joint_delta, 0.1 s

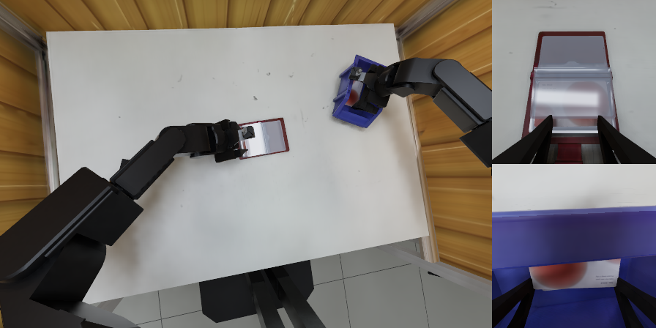R joints -63 41 84 -55 -49 41 50, 525 -336 22, 14 1 -99, 89 -43 12, 84. L joints 50 -35 -79 77 43 -40 -19, 412 63 20, 3 -72 -69, -100 -5 0, 48. Camera 320 148 612, 4 -15 -99, -12 -98 14

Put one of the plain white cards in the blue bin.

R493498495504501500499489 L500500501498500501501499
